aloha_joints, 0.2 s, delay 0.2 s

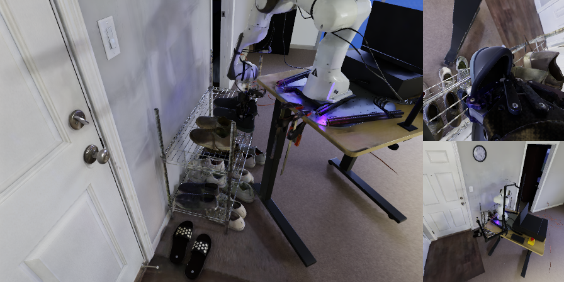R joints -77 75 5 -101 35 143 -47, 190 -342 -261, 28 52 -80, 80 34 50, 6. Camera 827 752 570, -29 -73 -62, -93 37 0
[-1.349, 1.310, 0.090, -1.771, 0.604, 2.488, -0.820, 0.07]

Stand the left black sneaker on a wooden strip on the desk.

[-1.333, 1.107, 0.071, -1.798, 0.550, 2.326, -0.707, 0.00]
